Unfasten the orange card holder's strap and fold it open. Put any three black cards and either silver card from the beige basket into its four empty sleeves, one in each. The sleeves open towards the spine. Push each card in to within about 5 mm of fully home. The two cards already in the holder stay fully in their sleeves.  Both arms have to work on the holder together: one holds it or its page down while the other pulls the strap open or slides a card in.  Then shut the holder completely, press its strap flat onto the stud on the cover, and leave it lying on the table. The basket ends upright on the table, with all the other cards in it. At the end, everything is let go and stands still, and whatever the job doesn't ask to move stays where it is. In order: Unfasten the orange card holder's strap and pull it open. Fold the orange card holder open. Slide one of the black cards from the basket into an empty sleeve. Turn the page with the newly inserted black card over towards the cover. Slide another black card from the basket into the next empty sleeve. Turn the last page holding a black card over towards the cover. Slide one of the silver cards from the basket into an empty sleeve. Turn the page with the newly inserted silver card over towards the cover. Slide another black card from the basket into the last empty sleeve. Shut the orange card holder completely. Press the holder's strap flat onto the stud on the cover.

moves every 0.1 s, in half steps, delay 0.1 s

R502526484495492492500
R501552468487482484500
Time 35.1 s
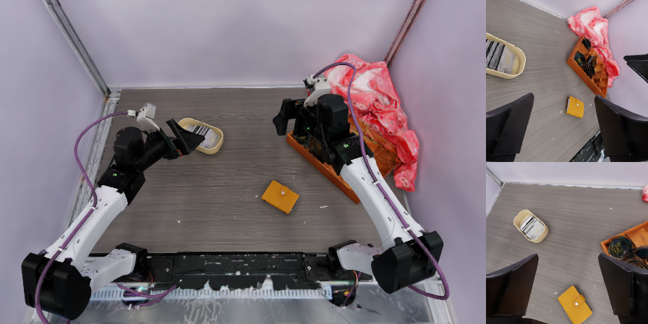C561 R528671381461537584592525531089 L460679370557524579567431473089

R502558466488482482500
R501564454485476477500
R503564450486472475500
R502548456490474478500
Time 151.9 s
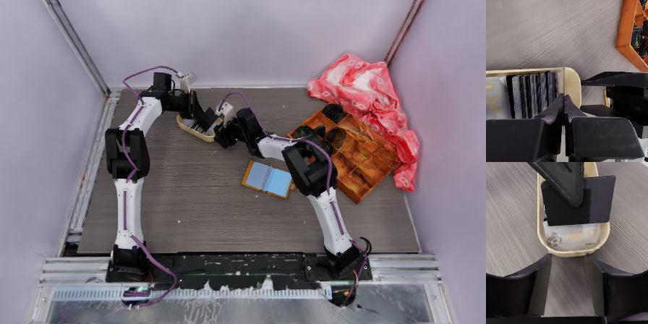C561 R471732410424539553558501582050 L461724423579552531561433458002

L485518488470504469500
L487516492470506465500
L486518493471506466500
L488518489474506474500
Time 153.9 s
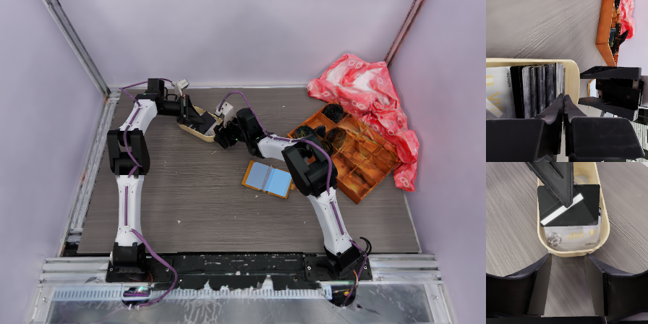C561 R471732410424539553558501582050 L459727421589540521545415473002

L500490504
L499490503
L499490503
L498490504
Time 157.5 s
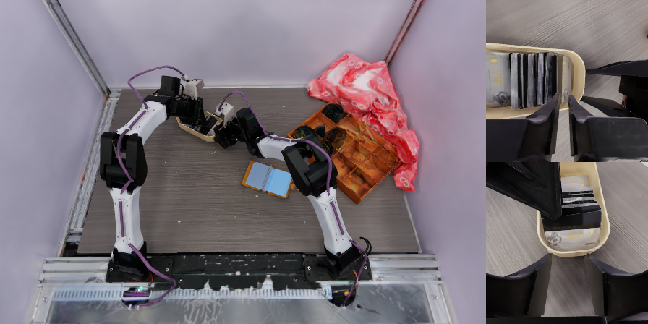C561 R471732410424539553558501582050 L461724415554571545582467454013

L493500519521494522500
L490500521515494512500
L491504515510494505500
L493504512509496503500
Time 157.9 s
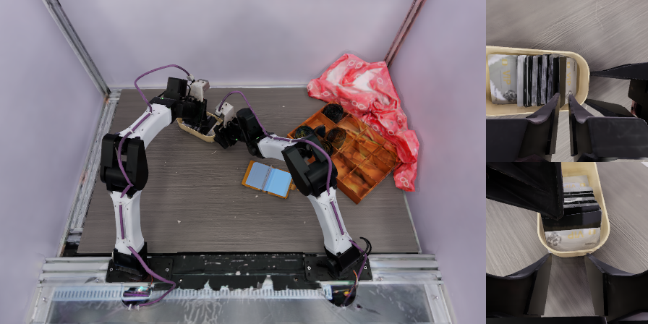C561 R471732410424539553558501582050 L460724416547573550585477453013

L497504509508496502500
L498498508506498501500
L501492509
L503490505
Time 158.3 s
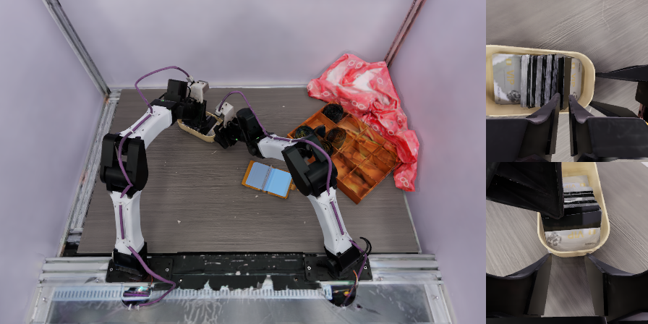C561 R471732410424539553558501582050 L460725417545572552586479454013

L502492503
L503494501
hold
hold
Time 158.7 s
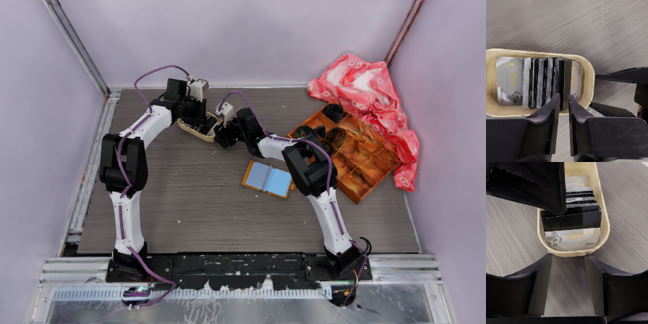C561 R471732410424539553558501582050 L460724417545571554586480454013

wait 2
L504502507493502490508
L504504514488504482508
L508508516486504475514
L511526510479504471509
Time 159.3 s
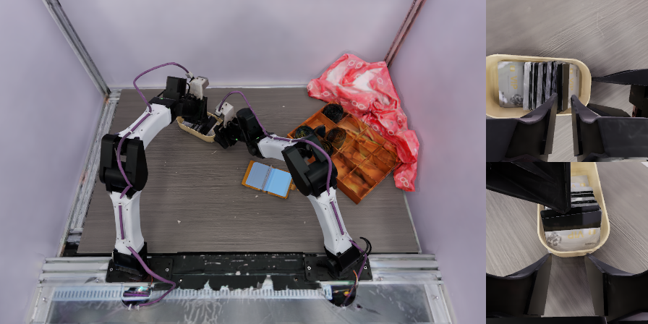C561 R471732410424539553558501582050 L461718420550567555584478451023

L505560492474502479507
L506572487474502486500
L506566484477502491500
L506558484481502493500
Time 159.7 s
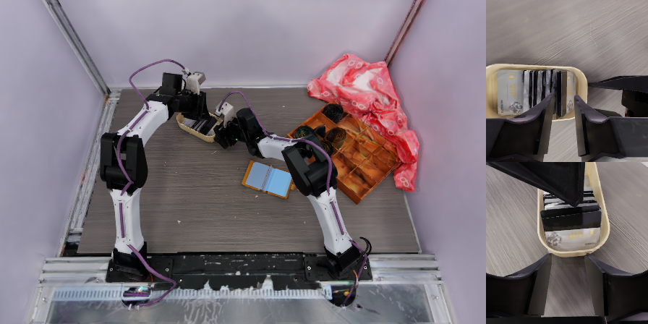C561 R471732410424539553558501582050 L462719421554565553583470452029

L507556486482502495500
L508558483482502495500
L510558482483502496500
L510558482483502496500
L510558482483500496500
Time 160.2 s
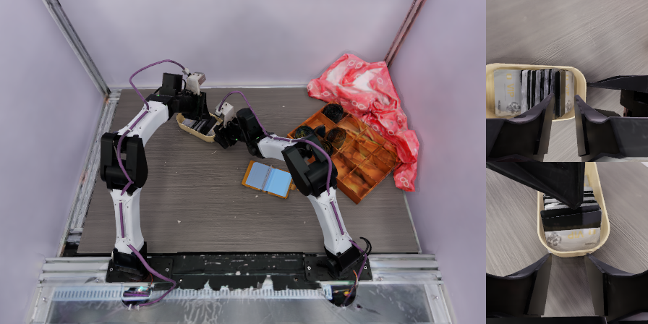C561 R471732410424539553558501582050 L462720421554566552582469453029

L512554482485500495500
L514554484485502495500
L513550487486502497500
L512544490488502496500
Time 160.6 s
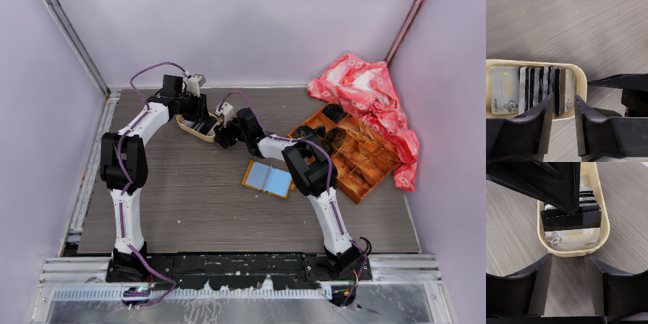C561 R471732410424539553558501582050 L462721420554566551583468454029

L512544490488502496500
L512544490488502496500
L511544488488502496500
L510542489489502498500
L508538490489502498500
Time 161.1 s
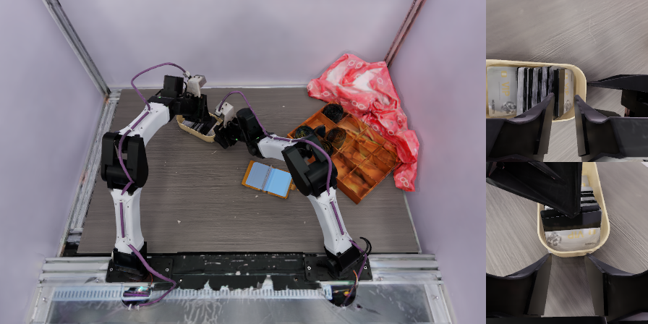C561 R471732410424539553558501582050 L463724420555567550582466454029

L505524492493502500500
L502508496
L501498497
L501496497
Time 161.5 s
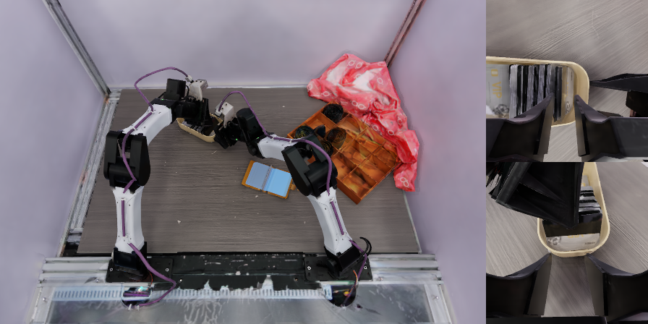C561 R471732410424539553558501582050 L463727419556568548582465455029

L501496497
L501496497
L501498497
hold
hold
L501496497
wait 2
L499494498
L497490499
L498488501
L497484502
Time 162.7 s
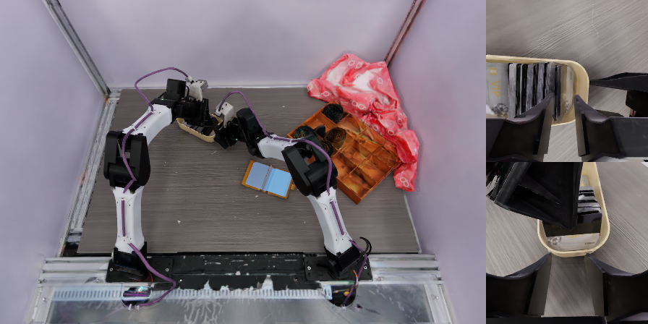C561 R471732410424539553558501582050 L463727418555569547582464455029

L501486502504500502500
L504488502508500505500
L507490503510500508495
L508492502510500508495
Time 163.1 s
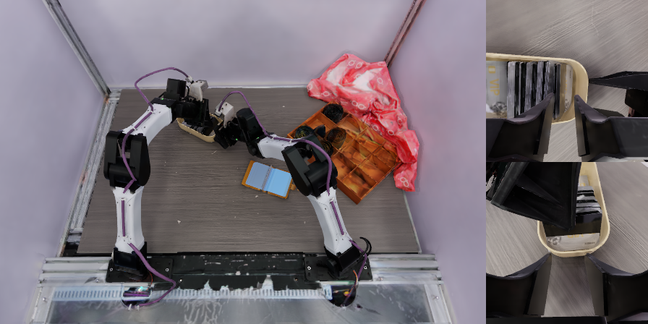C561 R471732410424539553558501582050 L463727418555569546582465455029

L506494501510500508495
L498496504509498506500
L487490513512496507500
L481486519513494506500
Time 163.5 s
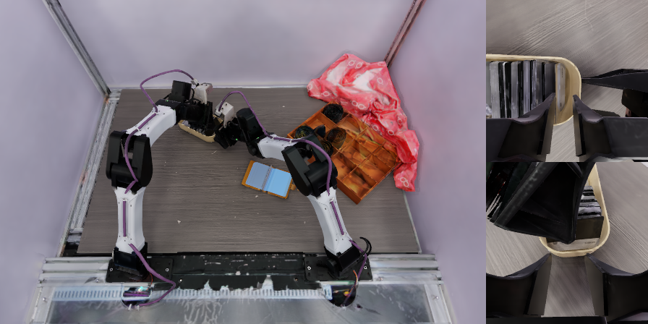C561 R471732410424539553558501582050 L467729415556571544581465453024

L481484519513494506500
L481482519513494506500
L483480521513494506500
L484478523515494505500
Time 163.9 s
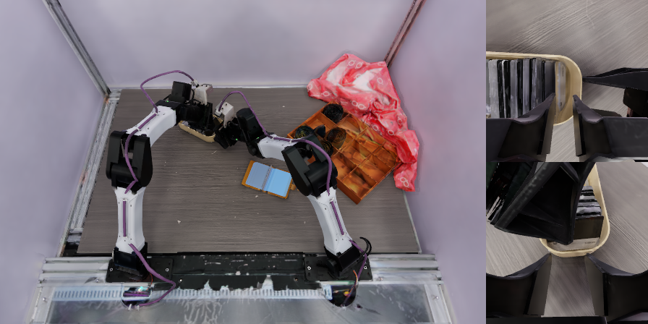C561 R471732410424539553558501582050 L466730415555571544582465454024

L484478520514494503500
L488478518511496502500
L493476514510498501500
L498482511506498498500
